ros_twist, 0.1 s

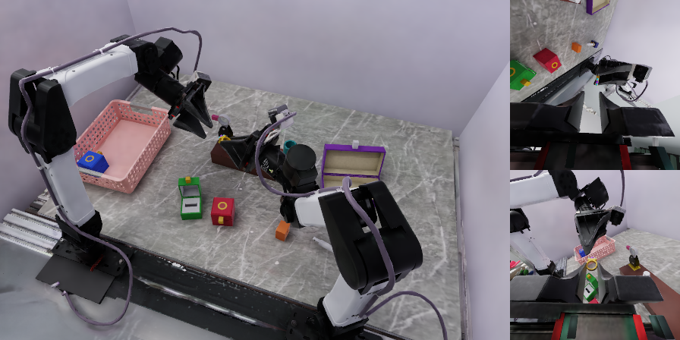R 275 29 234, 36 91 21, 90 -28 -34, 23. L 290 95 245, -5 -87 -50, 25 -49 83, 32. Camera -211 -204 799, 59 21 -78, 33 -95 -1

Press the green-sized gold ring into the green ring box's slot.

right_twist: {linear: {x: 0.000, y: 0.001, z: -0.003}, angular: {x: -0.01, y: 0.01, z: 0.03}}
right_gripper: {position: 0.000}
left_twist: {linear: {x: 0.000, y: 0.000, z: 0.000}, angular: {x: 0.03, y: 0.03, z: -0.01}}
left_gripper: {position: 0.033}
